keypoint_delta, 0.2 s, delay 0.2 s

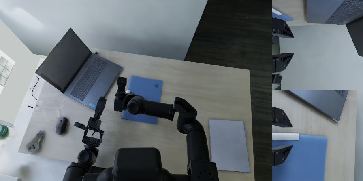R -82 1172 439, 5 87 50, 99 0 -11, 46. L -216 1087 370, 28 -5 96, 0 -100 -5, 39. Camera 1228, -2 93 37, 100 2 0

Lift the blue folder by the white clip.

R500504502505499501496498502 L500501499501504500501495500
